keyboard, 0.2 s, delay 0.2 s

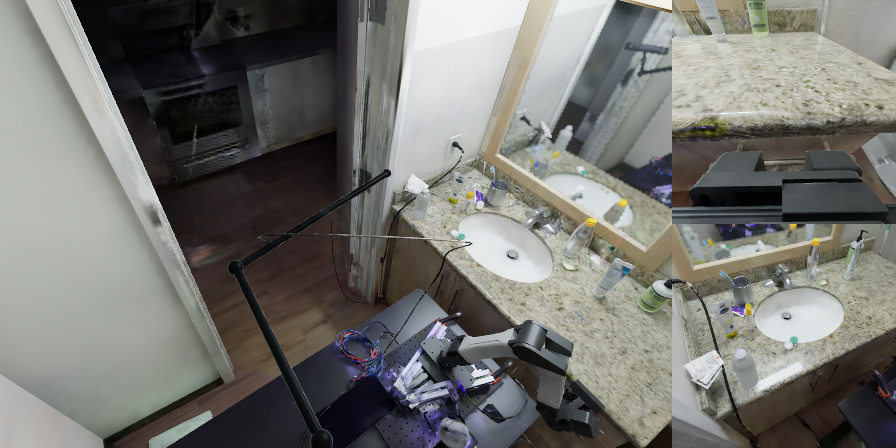R 767 1278 405, 78 44 45, 49 1 -87, 14. Camera 1185, 0 72 70, 100 0 0

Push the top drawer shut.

> f1
